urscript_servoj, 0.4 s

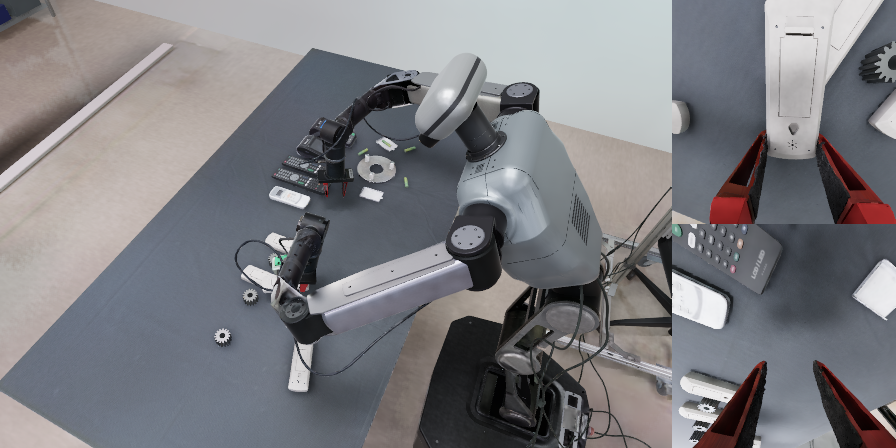R joints 26 155 -82 -12 -82 135, 443 -114 83, -4 8 -100, -87 -48 0, 44. L joints -20 143 -62 33 90 -110, 398 207 58, 15 9 -98, 47 -88 -1, 48. Camera 25 835 1167, 26 -59 -76, -91 -40 0
servoj([0.4559, 2.7033, -1.4384, -0.2097, -1.4279, 2.3620]) # right
rq_move(142) # right
servoj([-0.3452, 2.4994, -1.0889, 0.5693, 1.5763, -1.9234]) # left
rq_move(131) # left

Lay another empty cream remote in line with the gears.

rq_move(141) # right
servoj([-0.3246, 2.6418, -1.0739, 0.6053, 1.5381, -1.3783]) # left
rq_move(242) # left
